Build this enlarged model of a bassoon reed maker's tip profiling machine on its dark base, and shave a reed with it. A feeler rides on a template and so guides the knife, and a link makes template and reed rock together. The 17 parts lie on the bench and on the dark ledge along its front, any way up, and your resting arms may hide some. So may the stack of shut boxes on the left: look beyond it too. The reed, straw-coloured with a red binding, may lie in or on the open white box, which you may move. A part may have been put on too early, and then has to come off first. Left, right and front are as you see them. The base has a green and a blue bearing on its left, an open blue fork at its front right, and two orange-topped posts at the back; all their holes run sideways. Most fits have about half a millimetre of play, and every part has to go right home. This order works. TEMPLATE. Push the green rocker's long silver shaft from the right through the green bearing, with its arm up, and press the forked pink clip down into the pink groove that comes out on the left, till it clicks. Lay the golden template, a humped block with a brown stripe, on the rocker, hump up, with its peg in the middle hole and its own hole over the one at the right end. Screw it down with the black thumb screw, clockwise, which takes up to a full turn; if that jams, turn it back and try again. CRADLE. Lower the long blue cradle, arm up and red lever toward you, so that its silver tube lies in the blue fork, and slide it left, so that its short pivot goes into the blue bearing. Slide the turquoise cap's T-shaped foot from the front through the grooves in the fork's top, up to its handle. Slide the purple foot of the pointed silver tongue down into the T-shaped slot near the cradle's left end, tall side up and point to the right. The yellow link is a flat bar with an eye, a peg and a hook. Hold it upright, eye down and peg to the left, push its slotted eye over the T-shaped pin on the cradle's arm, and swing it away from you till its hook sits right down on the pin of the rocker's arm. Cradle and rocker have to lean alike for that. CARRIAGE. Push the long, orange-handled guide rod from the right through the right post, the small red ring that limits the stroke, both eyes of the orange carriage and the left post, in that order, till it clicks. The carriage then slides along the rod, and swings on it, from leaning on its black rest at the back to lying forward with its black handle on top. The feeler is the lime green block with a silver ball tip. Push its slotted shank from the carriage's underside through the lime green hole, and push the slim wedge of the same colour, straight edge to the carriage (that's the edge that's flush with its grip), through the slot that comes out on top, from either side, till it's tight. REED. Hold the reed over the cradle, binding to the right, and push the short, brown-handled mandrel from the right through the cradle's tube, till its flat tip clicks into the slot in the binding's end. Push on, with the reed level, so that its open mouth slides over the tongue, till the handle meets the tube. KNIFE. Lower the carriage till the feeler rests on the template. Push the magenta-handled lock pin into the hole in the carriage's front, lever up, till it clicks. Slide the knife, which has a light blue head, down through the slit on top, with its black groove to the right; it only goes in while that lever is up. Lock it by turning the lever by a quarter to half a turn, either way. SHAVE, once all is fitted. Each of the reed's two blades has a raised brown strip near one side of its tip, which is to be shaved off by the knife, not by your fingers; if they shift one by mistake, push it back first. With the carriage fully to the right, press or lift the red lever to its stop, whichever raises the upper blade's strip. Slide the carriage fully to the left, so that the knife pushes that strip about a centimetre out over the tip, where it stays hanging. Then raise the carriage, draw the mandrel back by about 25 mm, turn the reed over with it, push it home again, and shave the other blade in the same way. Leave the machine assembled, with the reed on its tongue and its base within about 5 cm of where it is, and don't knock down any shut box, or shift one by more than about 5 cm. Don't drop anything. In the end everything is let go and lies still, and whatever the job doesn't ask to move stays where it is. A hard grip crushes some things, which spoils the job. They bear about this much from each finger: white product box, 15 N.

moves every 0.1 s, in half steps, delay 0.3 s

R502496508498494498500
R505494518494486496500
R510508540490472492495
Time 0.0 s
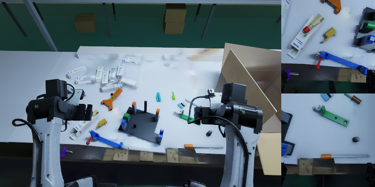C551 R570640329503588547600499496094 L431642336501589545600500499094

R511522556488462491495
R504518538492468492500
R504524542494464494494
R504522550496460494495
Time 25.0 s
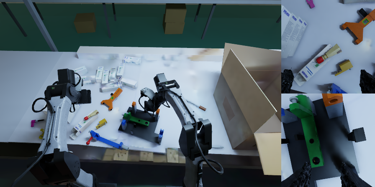C551 R510679366457589514555513583037 L420653365486586550598506518080

R532460494503520522500 L475534565512482507500
R532458498505520524500 L475536565512480507493
R532458498505520526500 L473536569516478507493
R542460492505522528500 L470546582518476509500
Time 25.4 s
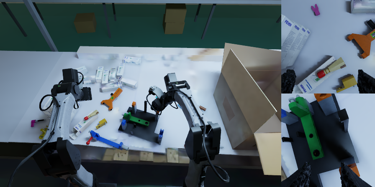C551 R518675365451585516562521576037 L416659374480583551596508525074

R532464496505518522500 L475540563512482507500
R532464496507518524500 L475542561514480507493
R532466494509518526500 L473540563518478507493
R541468488507522530500 L472552573520474509500
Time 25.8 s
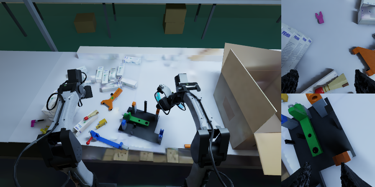C551 R526671365445580522567528568037 L413665383474581553594509533068

R532468494509518524500 L479546557514480507500
R532470496511518523500 L477550555516478507492
R532476492511516525500 L475548557520476507492
R539482488511520529500 L471556565524472509500
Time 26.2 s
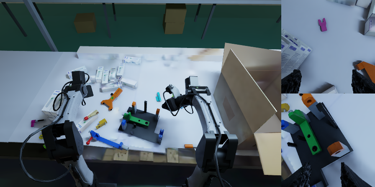C551 R533669363440574529571535561037 L410673391468577555591509541061

R532480494511516523500 L478548551518478507500
R530496493513516523500 L478554547518478507494
R530510491515514523500 L476552547522476507494
R537528482515516527500 L473562555526472509500
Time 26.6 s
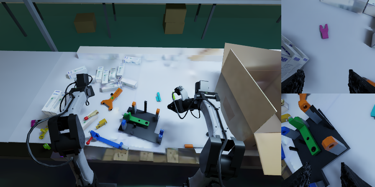C551 R540669361436567536574541554037 L407682398461573556586508550054

R530512495515514519500 L478554541520476507500
R518516495519510517500 L480556535520476507500
R508520494521506513500 L479546531522476507500
R507530486517506513500 L478546533524476507500
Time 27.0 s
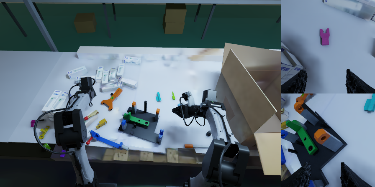C551 R547675358433560543574549547037 L404691404455568557582506558048

R511526489517506511500 L481550527520478505500
R510510498516506507500 L485540519516482505500
R504504496516504507500 L485528517514486505500
R502500494514502505500 L485520517512490503500
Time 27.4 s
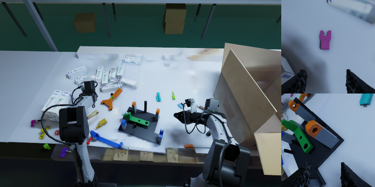C551 R549682355431554548572553544037 L402699407449563558576503565048

R502500492512502505500 L485520517510490504500
R500498492512502505500 L485522515506490504500
R498498490512502505500 L485520515506492504500
R498498490510502506500 L483512517508492504500
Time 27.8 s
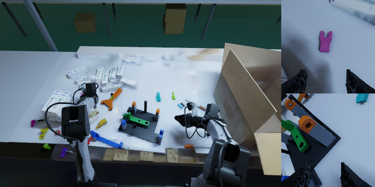C551 R550687354431551551572553544037 L400703410446561559574500567048

R500498492510502506500 L481504521510492504500
R500496492510502504500 L481500521510492504500
R498494494508502504500 L481496519510492504500
R498490496508502504500 L483494517510492504500
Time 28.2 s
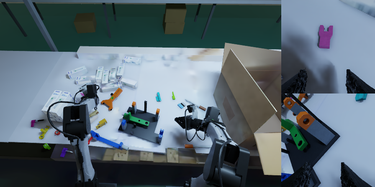C551 R551689353431549553572554544037 L400708410446561558574501568048

R498486498508500502500 L483492515508492504500
R496486496508500502500 L483494515508492504500
R496486496506500502500 L483494513508492504500
R496488496506500502500 L484496509506492504500
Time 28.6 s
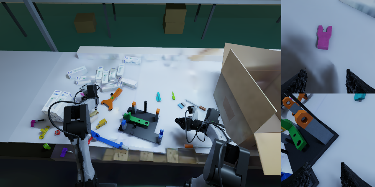C551 R551690352431548554572554544037 L400708411446561558574501568048

R496490496506500502500 L488498503504494504500
R498494498 L492496502
L498496502
hold
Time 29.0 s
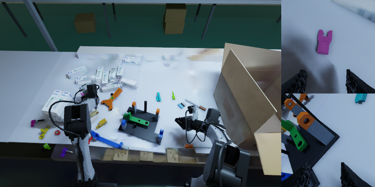C551 R551689352431547555572553545037 L399708412444559558572500570048

hold
hold
L488510509498500498492
L477518517498500498492
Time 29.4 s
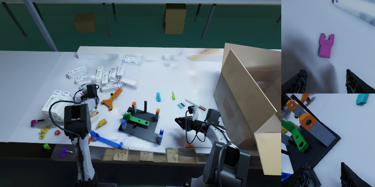C551 R551688352431546556572553546037 L398707412442557558571499571048

L469526522498500498493
L471532515
L481530513494504498500
L491526514494506498500
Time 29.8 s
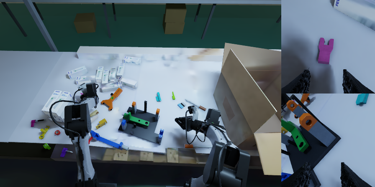C551 R551688352431546556572553546037 L395708415441556558570498572040

L499520516496508498500
L501518514494510498500
L501520512494510496500
L499520512494510496500
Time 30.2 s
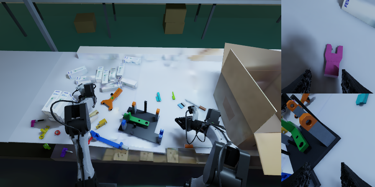C551 R551688352431546556572553546037 L390711417439556557568498574038

L498522510492510496500
L502522508492510498500
L508522504490510498500
L512520499490510496500
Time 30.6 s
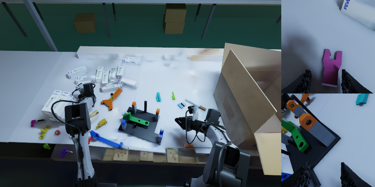C551 R551688352431546556572553546037 L388712419439555558568497574038

L512516499492510496500
L512514499492508496500
L512514499492508496500
L510514498492508498500
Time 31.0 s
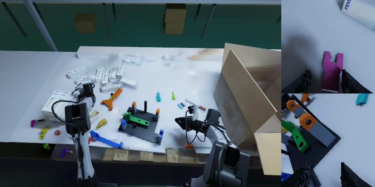C551 R551688352431546556572553546037 L387713420439555558568498574038

L508512498494506498500
L506510498496504498500
L504508496
L502506496
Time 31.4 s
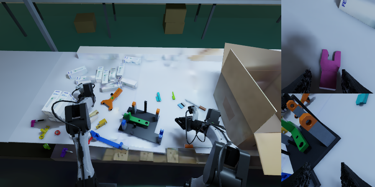C551 R551688352431546556572553546037 L388714420442557558570498572038

L500504496
L500504496
L500504496
L500504496
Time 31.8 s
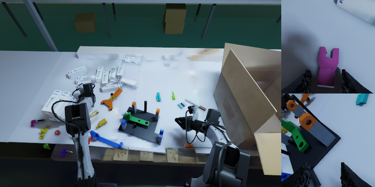C551 R551688352431546556572553546037 L389714420443558558571498571038

L500504496
L500504496
L500504496
L500504498
L500502498
L500502498
L500502498498498500462
L500504496498498500462
L500502498498500500483
L500502498498500500483
L500502498498500500483
hold
